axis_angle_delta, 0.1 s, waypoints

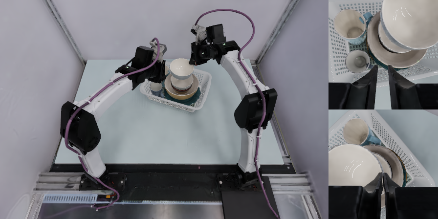R 527 -104 230, 60 49 -63, 51 -84 -16, 4. L 442 40 221, 66 -48 -58, -49 -86 15, 19. Camera -119 13 856, 51 2 -86, 1 -100 -2

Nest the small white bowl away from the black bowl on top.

right position: -0.1 -0.1 -1.0; rotation: -0.47 0.82 -0.31 1.8; gripper: 0.0
left position: 0.0 0.0 0.0; rotation: 0.49 0.13 0.86 0.5; gripper: 2.0
